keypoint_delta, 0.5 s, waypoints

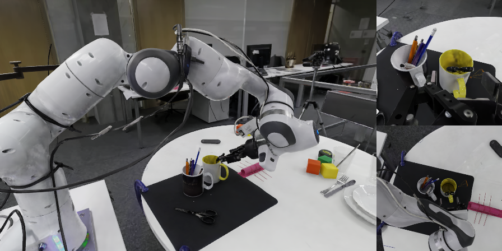R 142 431 750, -66 52 54, 64 2 77, 75. Camera 576, -1 37 93, 100 3 0

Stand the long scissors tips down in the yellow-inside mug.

R456491387524546437497542468
